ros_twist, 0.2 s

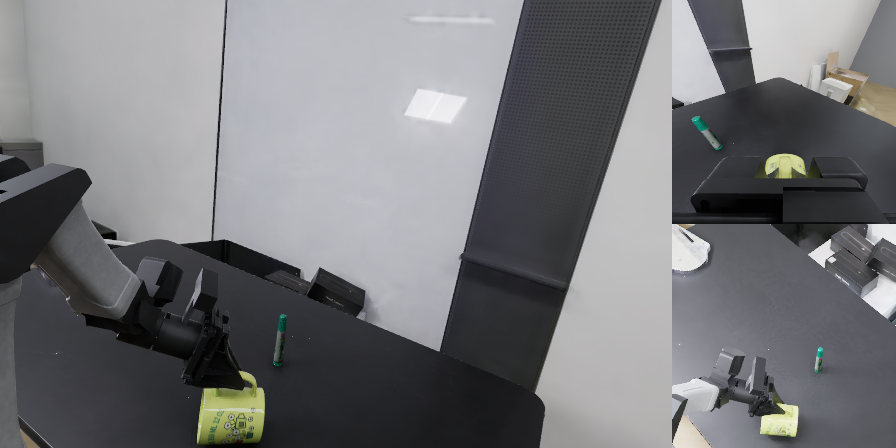R 351 -4 109, 64 -68 -36, -72 -69 3, 14. Camera -99 -365 559, 86 43 -28, 48 -87 14

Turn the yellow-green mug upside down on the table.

twist: {linear: {x: 0.000, y: 0.004, z: -0.027}, angular: {x: 0.00, y: -0.01, z: 0.01}}
gripper: {position: 0.000}
